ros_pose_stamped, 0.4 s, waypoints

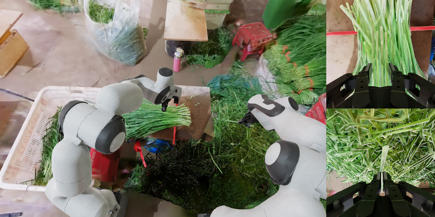R 596 -380 116, 11 37 -92, -96 28 0, 4. L 588 91 138, 0 1 -100, -100 -6 0, 32. Camera 12 -28 1130, 49 11 -86, 21 -98 -1
right_pose: {position: {x: 0.5962, y: -0.3796, z: 0.1164}, orientation: {x: -0.589, y: 0.783, z: 0.119, w: 0.160}}
right_gripper: {position: 0.0036}
left_pose: {position: {x: 0.5882, y: 0.0915, z: 0.1375}, orientation: {x: -0.728, y: 0.686, z: 0.004, w: 0.004}}
left_gripper: {position: 0.0316}

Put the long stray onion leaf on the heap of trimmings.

right_pose: {position: {x: 0.5762, y: -0.4205, z: 0.1020}, orientation: {x: -0.593, y: 0.781, z: 0.107, w: 0.165}}
right_gripper: {position: 0.0002}
left_pose: {position: {x: 0.5667, y: 0.0786, z: 0.1230}, orientation: {x: -0.743, y: 0.669, z: 0.000, w: -0.001}}
left_gripper: {position: 0.0313}
